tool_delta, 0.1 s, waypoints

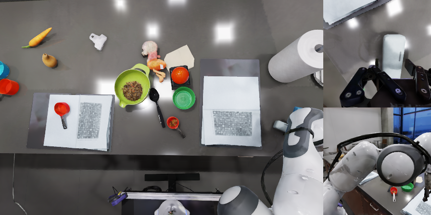R 591 848 -4, 1 100 0, 40 0 91, 65. Camera 867, -6 99 13, 100 6 0

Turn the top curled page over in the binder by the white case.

R502497500500501501501
